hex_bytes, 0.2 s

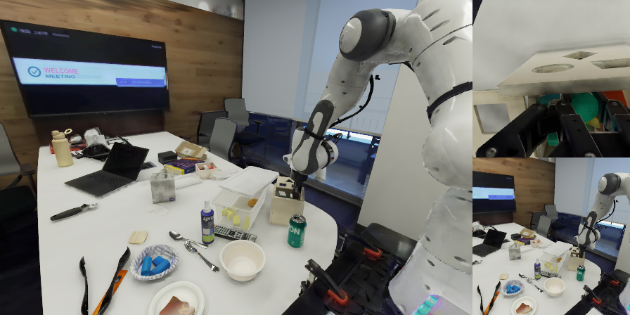R 291 497 845, 6 99 14, -38 16 -91, 28. Camera 609, 1 34 94, 100 -3 0

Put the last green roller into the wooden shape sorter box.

7FA7FD808800800800882
